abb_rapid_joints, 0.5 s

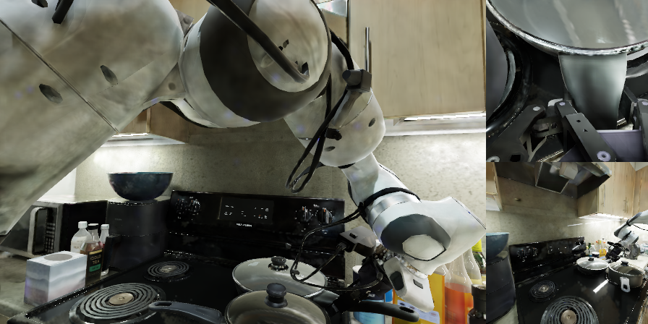R joints -49 42 13 -87 36 111 55, 603 -290 56, 27 64 -72, 93 -38 1, 50. Camera -24 -300 351, 92 38 7, 38 -93 2
MoveAbsJ [-49.2,42.2,12.7,-87.3,36.4,111.0,55.0], vmax, fine, tool0;
g_MoveTo 50.0;

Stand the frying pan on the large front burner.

MoveAbsJ [-49.2,41.7,12.8,-88.0,36.1,110.6,55.1], vmax, fine, tool0;
g_MoveTo 9.5;
